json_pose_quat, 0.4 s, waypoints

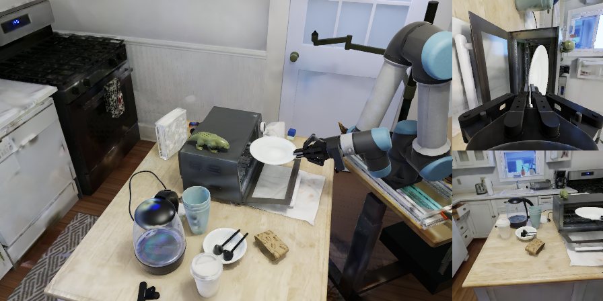R 444 -71 181, 70 -59 -41, 31 -27 91, 4. Camera 1084 805 951, -31 -75 -58, -92 38 0
{"arm": {"position": [0.444, -0.071, 0.181], "rotation": [0.492, 0.763, 0.350, 0.231], "gripper": 0.004}}

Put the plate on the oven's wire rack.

{"arm": {"position": [0.450, -0.073, 0.152], "rotation": [0.492, 0.763, 0.351, 0.231], "gripper": 0.000}}
